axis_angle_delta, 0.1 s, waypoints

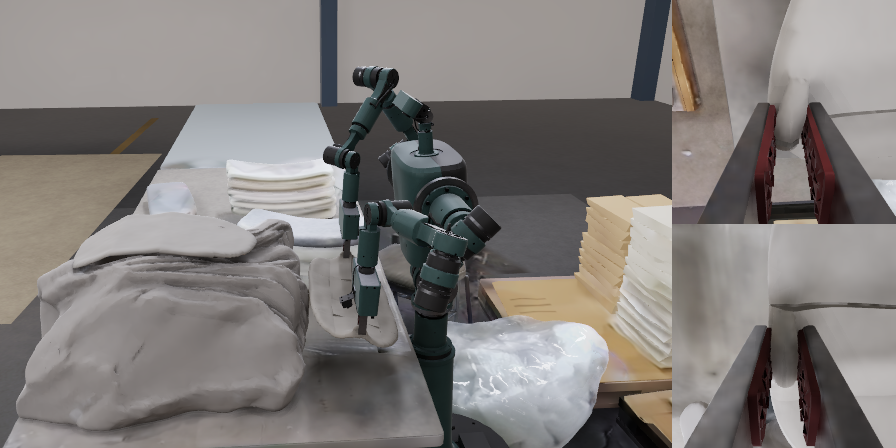R 225 -39 238, 6 1 -100, 3 100 1, 9. L 241 396 231, 6 -1 -100, -3 -100 1, 10. Camera 441 1714 971, -10 -93 -34, -99 11 0

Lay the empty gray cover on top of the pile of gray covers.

right position: 0.4 -0.4 1.5; gripper: 0.1
left position: 0.3 -0.5 1.4; rotation: 0.21 -0.10 -0.97 0.3; gripper: 0.0
